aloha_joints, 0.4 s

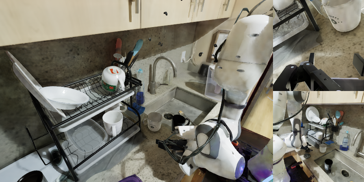R joints 9 21 28 -156 -128 116 14, 422 171 55, 85 -16 -50, -38 -84 -39, 72. Camera 221 597 638, 57 -64 -52, -75 -66 -1
[0.162, 0.364, 0.491, -2.721, -2.243, 2.017, 0.252, 0.82]

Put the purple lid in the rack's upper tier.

[0.207, 0.305, 0.617, -2.796, -2.258, 1.993, 0.670, 0.74]
